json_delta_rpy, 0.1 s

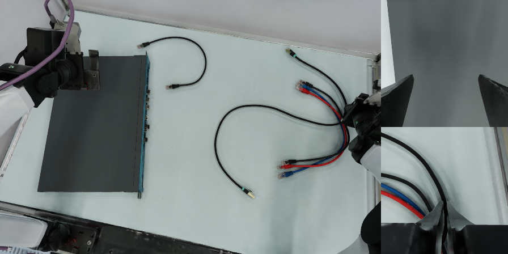R 538 -465 33, 87 -8 -49, -9 -100 0, 6. L 426 340 137, 60 21 -77, 19 -97 -12, 88. Camera 155 -39 752, 29 7 -95, 20 -98 -1

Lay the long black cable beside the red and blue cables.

{"right": {"position": {"x": 0.1, "y": 0.5, "z": -0.1}, "grip": 0.00}}
